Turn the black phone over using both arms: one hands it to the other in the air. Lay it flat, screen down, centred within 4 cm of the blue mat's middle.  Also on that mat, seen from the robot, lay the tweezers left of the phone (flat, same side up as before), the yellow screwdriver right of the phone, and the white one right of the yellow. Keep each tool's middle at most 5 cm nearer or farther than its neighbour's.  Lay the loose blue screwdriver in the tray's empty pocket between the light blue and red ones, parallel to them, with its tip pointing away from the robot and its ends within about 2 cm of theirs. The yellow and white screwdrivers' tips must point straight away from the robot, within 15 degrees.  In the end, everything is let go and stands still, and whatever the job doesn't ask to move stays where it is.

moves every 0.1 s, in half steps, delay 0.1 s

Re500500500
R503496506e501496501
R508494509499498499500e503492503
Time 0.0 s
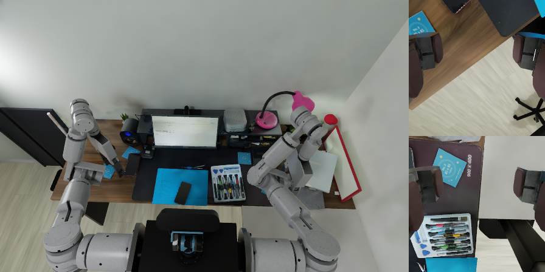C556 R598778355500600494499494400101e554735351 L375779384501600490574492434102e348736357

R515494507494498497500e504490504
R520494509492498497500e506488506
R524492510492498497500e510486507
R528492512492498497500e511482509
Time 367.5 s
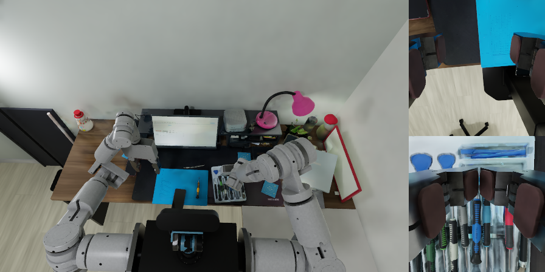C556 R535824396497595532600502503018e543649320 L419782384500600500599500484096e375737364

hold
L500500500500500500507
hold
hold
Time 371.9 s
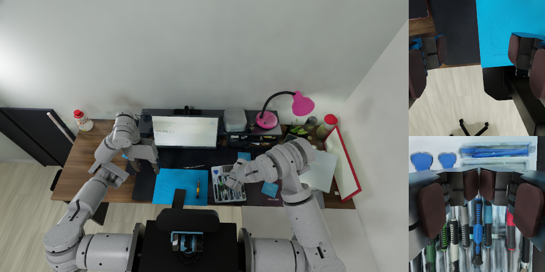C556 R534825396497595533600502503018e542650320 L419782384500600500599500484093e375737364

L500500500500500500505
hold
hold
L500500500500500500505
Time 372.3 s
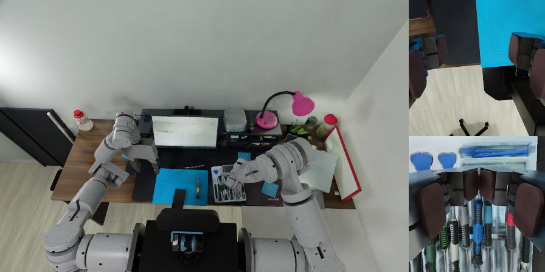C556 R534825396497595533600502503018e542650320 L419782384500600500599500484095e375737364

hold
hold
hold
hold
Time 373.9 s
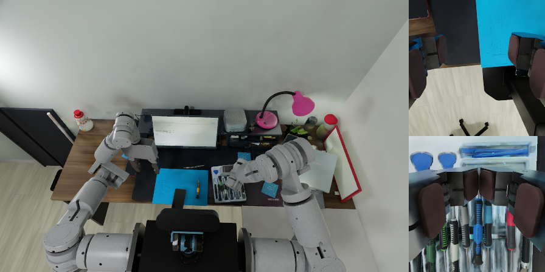C556 R534825396497595533600502503018e542650320 L419782384500600500599500484093e375737364

L500500500500500500506
hold
hold
hold
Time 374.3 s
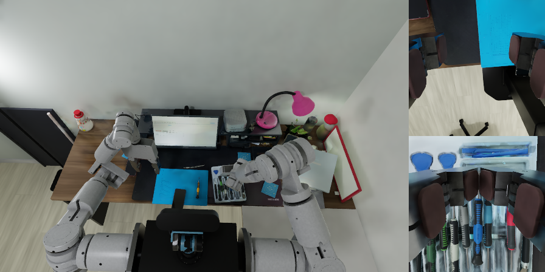C556 R534825396497595533600502503018e542650320 L419782384500600500599500484096e375737364

hold
R500502500
hold
R500504500
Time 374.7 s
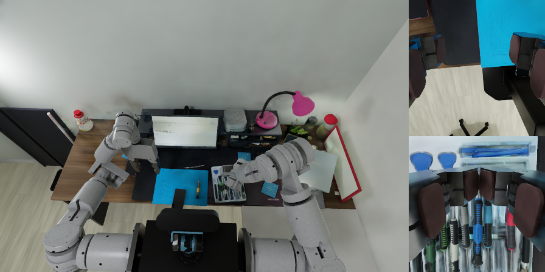C556 R534825396497595532600502503018e542650320 L419782384500600500599500484094e375737364

hold
hold
R500502500
R500504500 L500500500500500500505
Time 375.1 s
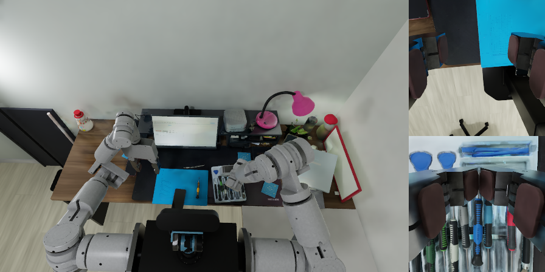C556 R534825396497595532600502503018e542650320 L419782384500600500599500484095e375737364

hold
R500502500
R500502500 L500500500500500500507
R500504500
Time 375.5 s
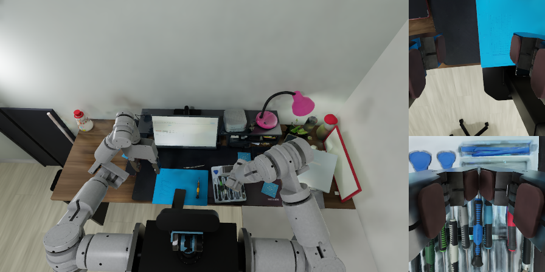C556 R534826396497595532600502503018e542651320 L419782384500600500599500484096e375737364

R500500500
R500500500 L500500500500500500506
R500500500
R500498500
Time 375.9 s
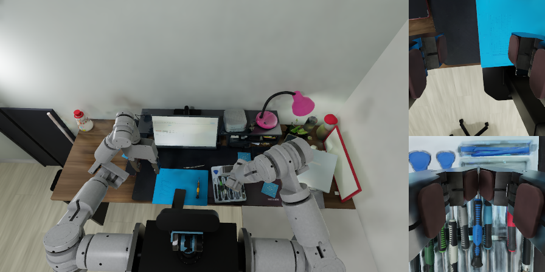C556 R534826396497595533600502503018e541651320 L419782384500600500599500484093e375737364

R501496499 L500500500500500500505
R499494499
hold
hold
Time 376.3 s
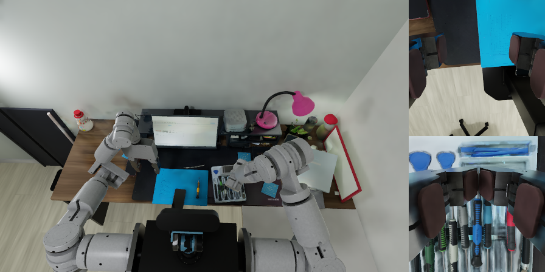C556 R534825396497594533600502503018e541650320 L419782384500600500599500484096e375737364

hold
hold
hold
hold
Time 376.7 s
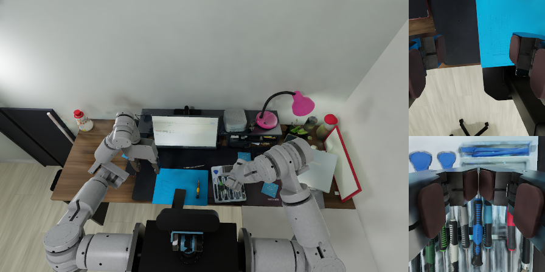C556 R534825396497594533600502503018e541650320 L419782384500600500599500484094e375737364

L500500500500500500505
hold
hold
L500500500500500500506
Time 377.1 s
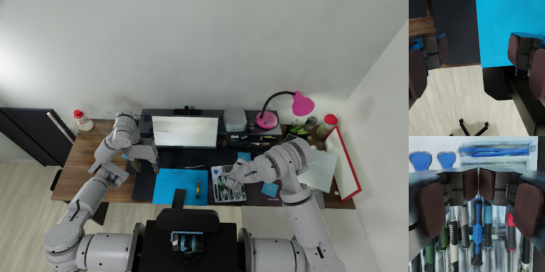C556 R534825396497594533600502503018e541650320 L419782384500600500599500484095e375737364

hold
hold
L500500500500500500506
hold
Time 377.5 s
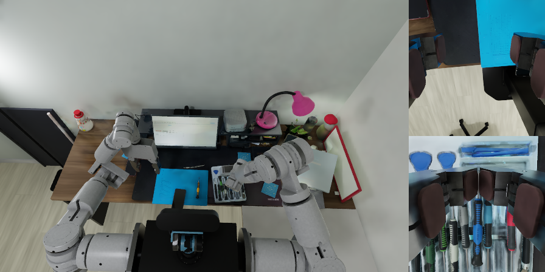C556 R534825396497594533600502503018e541650320 L419782384500600500599500484096e375737364

hold
L500500500500500500506
hold
hold
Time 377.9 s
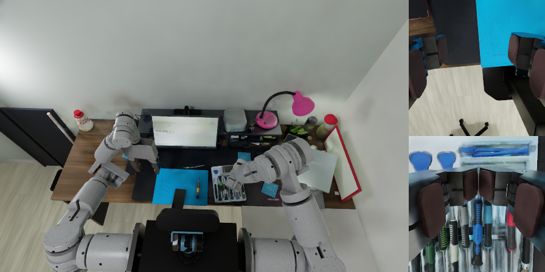C556 R534825396497594533600502503018e541650320 L419782384500600500599500484093e375737364

hold
hold
hold
hold
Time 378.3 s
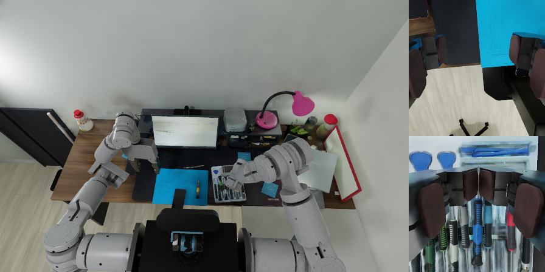C556 R534825396497594533600502503018e541650320 L419782384500600500599500484096e375737364

hold
hold
hold
hold
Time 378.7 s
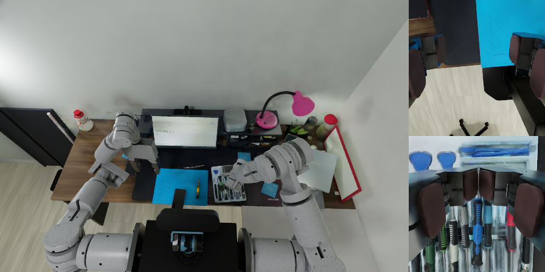C556 R534825396497594533600502503018e541650320 L419782384500600500599500484094e375737364

L500500500500500500505
hold
hold
L500500500500500500506
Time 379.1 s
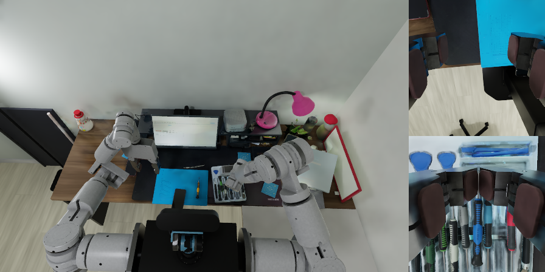C556 R534825396497594533600502503018e541650320 L419782384500600500599500484095e375737364

hold
hold
L500500500500500500507
hold
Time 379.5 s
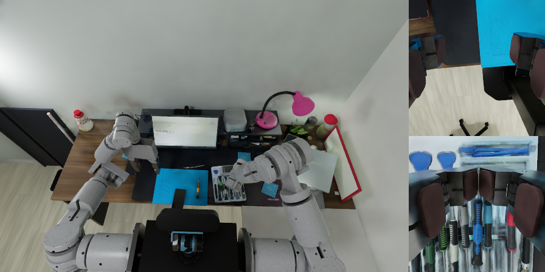C556 R534825396497594533600502503018e541650320 L419782384500600500599500484096e375737364

hold
L500500500500500500505
hold
hold
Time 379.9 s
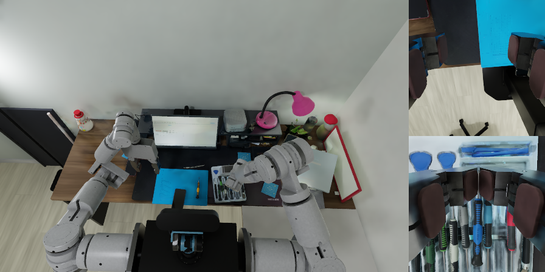C556 R534825396497594533600502503018e541650320 L419782384500600500599500484093e375737364

hold
R500502500
hold
R500502500
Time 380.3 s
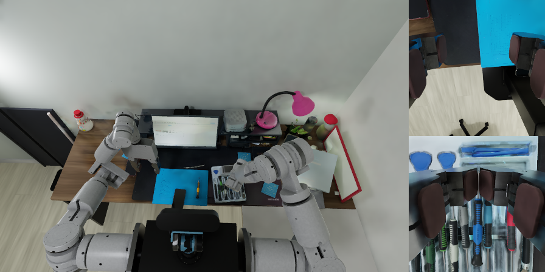C556 R534825396497594533600502503018e541650320 L419782384500600500599500484096e375737364

R499502501
hold
hold
hold
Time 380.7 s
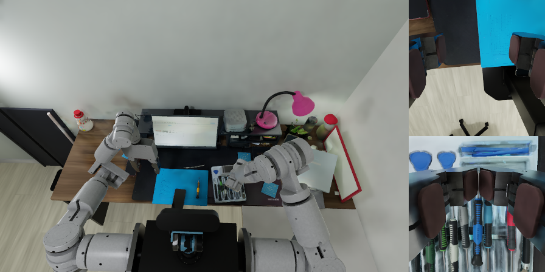C556 R534825396497595533600502503018e541650320 L419782384500600500599500484094e375737364

L500500500500500500505
hold
hold
L499500501500500500507
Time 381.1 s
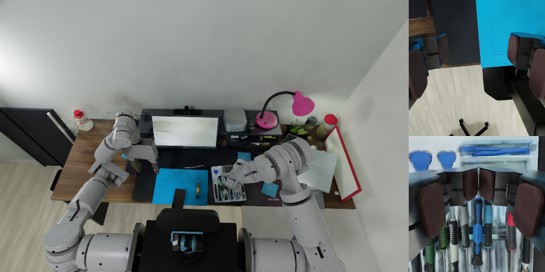C556 R534826396497595533600502503018e541650320 L419782384500600500599500484094e375737364

hold
hold
L500500500500500500506
hold
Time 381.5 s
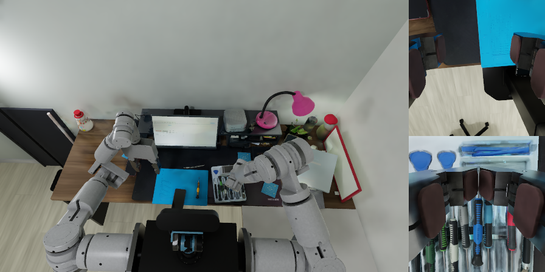C556 R534826396497595533600502503018e541650320 L419782384500600500599500484096e375737364

hold
L500500500500500500506
hold
hold
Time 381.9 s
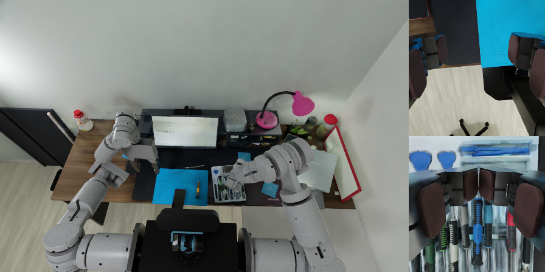C556 R534826396497595533600502503018e541650320 L419782384500600500599500484093e375737364

L500500500500500500505
hold
hold
hold
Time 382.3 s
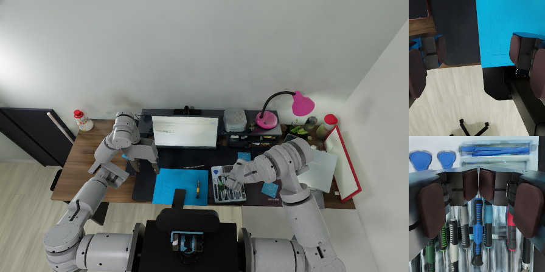C556 R534826396497595533600502503018e541650320 L419782384500600500599500484097e375737364

hold
hold
hold
hold
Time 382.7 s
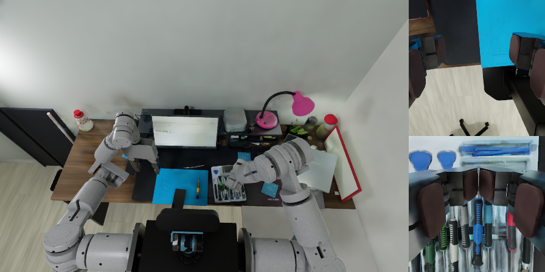C556 R534826396497595533600502503018e541650320 L419782384500600500599500484094e375737364

L500500500500500500505
hold
hold
L500500500500500500506
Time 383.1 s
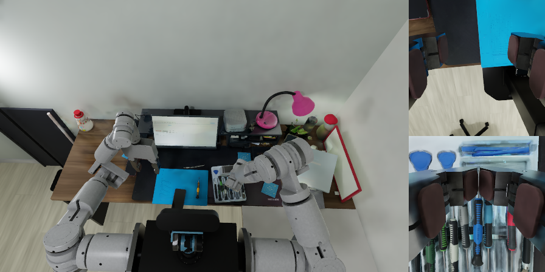C556 R534826396497595533600502503018e541650320 L419782384500600500599500484095e375737364

hold
hold
L500500500500500500507
hold
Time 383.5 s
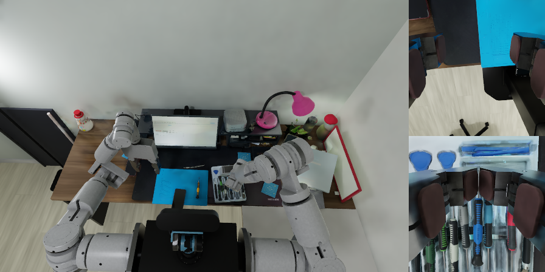C556 R534826396497595533600502503018e541650320 L419782384500600500599500484096e375737364

hold
L500500500500500500506
hold
hold
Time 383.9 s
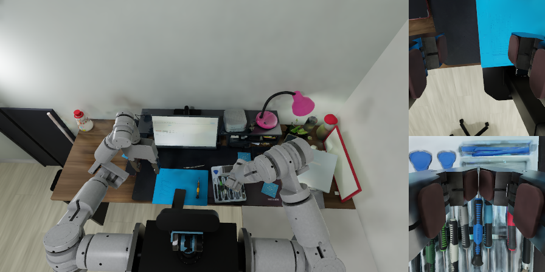C556 R534826396497595533600502503018e541650320 L419782384500600500599500484094e375737364

hold
hold
hold
hold
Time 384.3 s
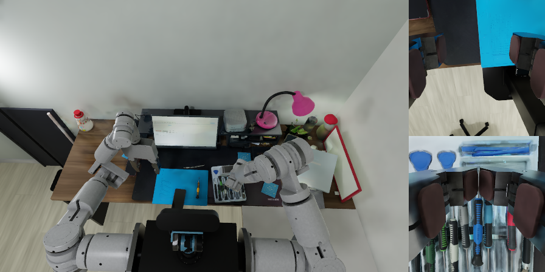C556 R534826396497595533600502503018e541650320 L419782384500600500599500484097e375737364

hold
hold
hold
hold
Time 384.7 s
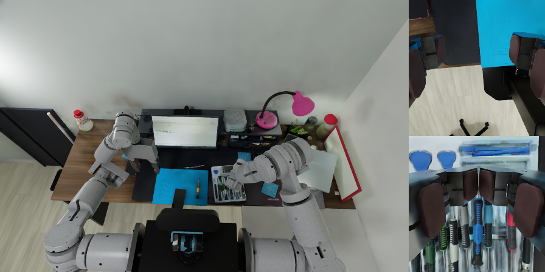C556 R534826396497595533600502503018e541650320 L419782384500600500599500484094e375737364

L500500500500500500505
hold
hold
R501502496 L500500500500500500506
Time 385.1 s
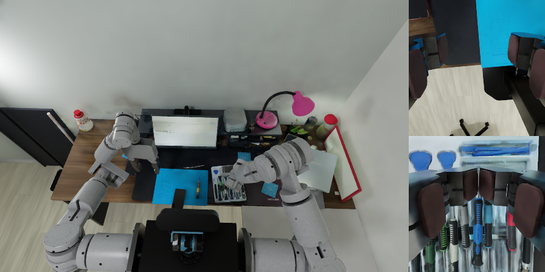C556 R534826396497595533600502503018e541650320 L419782384500600500599500484095e375737364

R500502494
R501500496
R501500496 L500500500500500500507
R501500496
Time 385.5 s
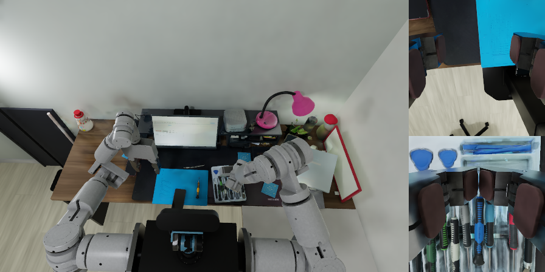C556 R534826395497595532600502503018e541651320 L419782384500600500599500484096e375737364

R501500496
R500500494 L500500500500500500506
R500500494
hold
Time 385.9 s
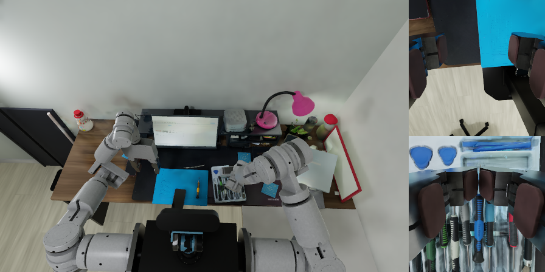C556 R534826394497595532600502503018e541650319 L419782384500600500599500484094e375737364

R500500497
R500500494
R501500496
R501500496
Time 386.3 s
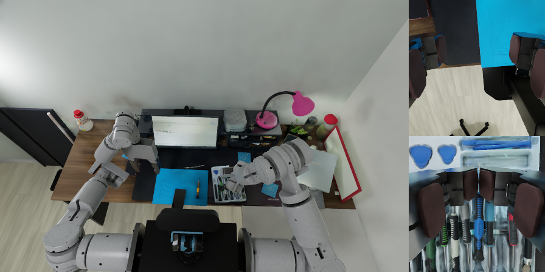C556 R534826394497595532600502503018e541650319 L419782384500600500599500484097e375737364

R500500494
R500500497
hold
hold
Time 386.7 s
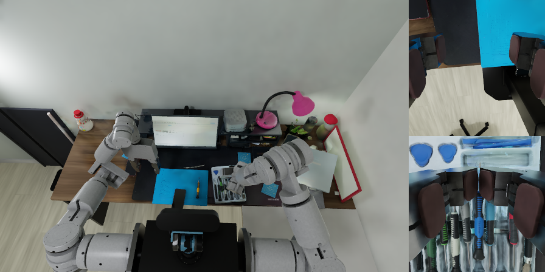C556 R534826393497595532600502503018e541650319 L419782384500600500599500484094e375737364

L500500500500500500505
hold
hold
L500500500500500500506
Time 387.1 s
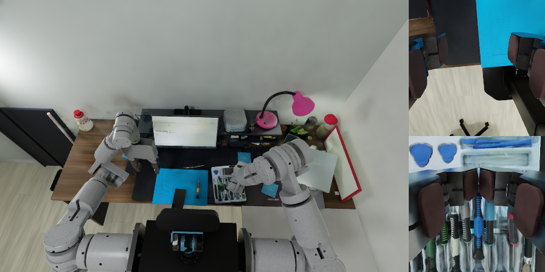C556 R534826393497595532600502503018e541650319 L419782384500600500599500484095e375737364

hold
hold
L500500500500500500507
hold
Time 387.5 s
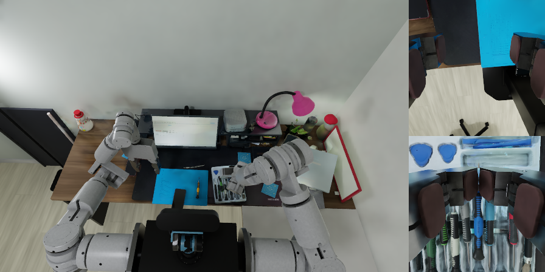C556 R534826393497595532600502503018e541650319 L419782384500600500599500484096e375737364

hold
L500500500500500500505
hold
hold
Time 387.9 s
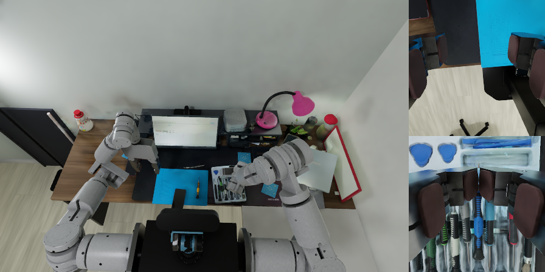C556 R534826393497595532600502503018e541650319 L419782384500600500599500484093e375737364

L500500500500500500505
hold
hold
hold
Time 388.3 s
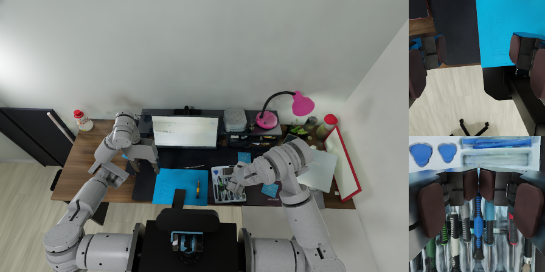C556 R534826393497595532600502503018e541650319 L419782384500600500599500484096e375737364

hold
hold
hold
hold
